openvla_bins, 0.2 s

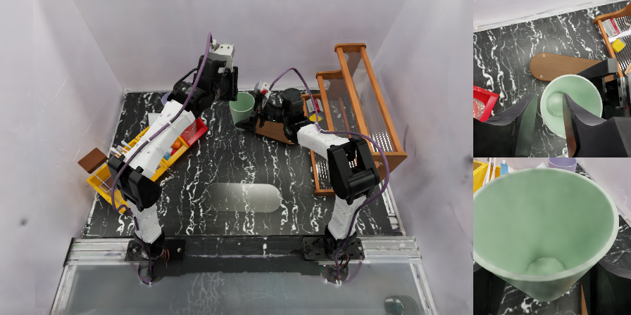R 17 -153 932, -95 -20 24, 29 -84 46, 75. L -15 -223 844, 35 -47 81, 94 18 -30, 25. Camera 947, -2 -50 -86

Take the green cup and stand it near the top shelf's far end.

153 111 123 95 129 150 97 105 121 140 122 124 127 74
